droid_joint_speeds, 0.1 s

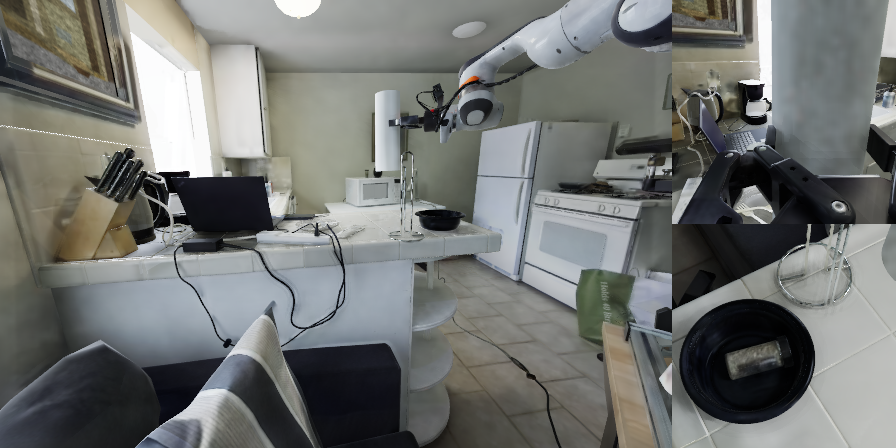R joints -12 12 -15 -97 109 131 65, 763 -219 389, 95 32 -1, 32 -95 0, 77. Camera 228 683 251, 66 -71 -22, -74 -67 -4

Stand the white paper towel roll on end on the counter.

[-0.12, 0.46, -0.04, 0.39, 0.05, -0.28, -0.01, 0.57]
